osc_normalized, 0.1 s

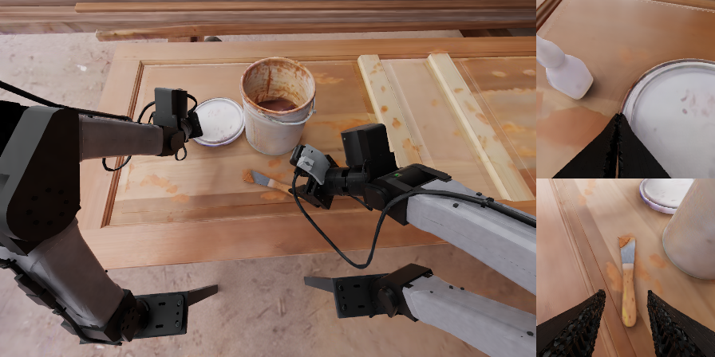R 258 -100 84, 32 60 -73, 88 -47 0, 51. L 501 202 18, 72 12 -68, 17 -98 1, 3. Camera 67 1 558, 40 -6 -92, -8 -100 3

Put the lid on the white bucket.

[0.002, -0.001, 0.004, 0.004, 0.001, 0.003, -0.06, -0.027, 0.023, 0.036, 0.011, 0.042, 0.062, 1.00]
